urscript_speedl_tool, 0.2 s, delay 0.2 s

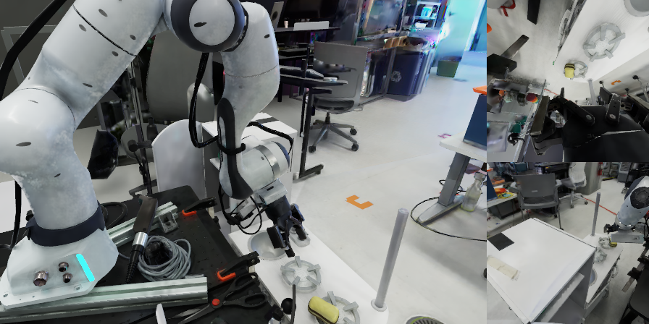R 156 631 664, 47 82 -34, 52 6 85, 85. Camera 836, 0 47 88, 100 0 0

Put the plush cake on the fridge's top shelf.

speedl(in_tool([0.017, -0.005, 0.042, 0.09, -0.05, 0.07]), a=5)
rq_move(2)
